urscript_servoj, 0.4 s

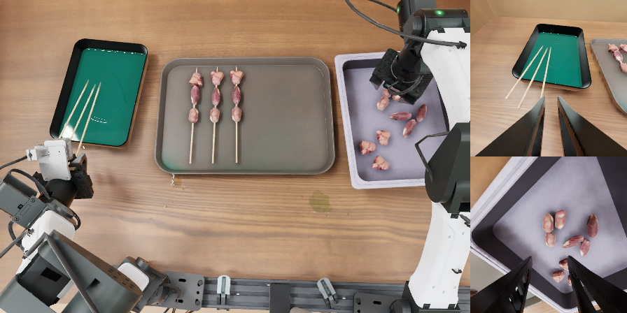R joints 6 133 118 -72 2 34, 460 -208 81, 4 -2 -100, -48 -88 0, 52. L joints 60 79 24 4 41 36, 240 446 80, 81 9 -58, 13 -99 4, 19. Camera 32 53 880, 29 7 -95, 11 -99 -4
servoj([0.1060, 2.3210, 2.0510, -1.2601, 0.0391, 0.5943]) # right
rq_move(116) # right
servoj([1.0529, 1.3706, 0.4268, 0.0658, 0.7077, 0.6364]) # left
rq_move(204) # left

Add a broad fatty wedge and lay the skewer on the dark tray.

servoj([1.0928, 1.4389, 0.4642, 0.0964, 0.7916, 0.7191]) # left
rq_move(201) # left
